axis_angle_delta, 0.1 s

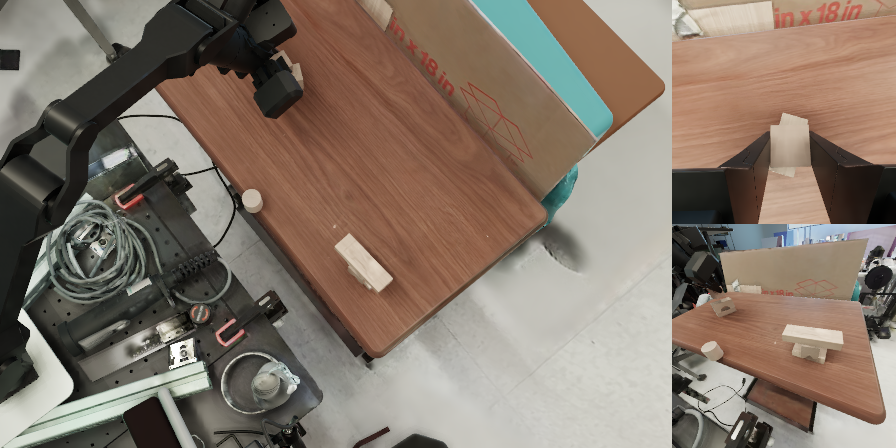R 561 151 82, 53 -5 -85, -9 -100 0, 25. Camera 317 -337 1115, 16 22 -96, 82 -58 0

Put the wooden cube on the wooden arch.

position: 0.1 0.0 -0.9; rotation: -0.32 -0.35 -0.88 0.7; gripper: 1.9
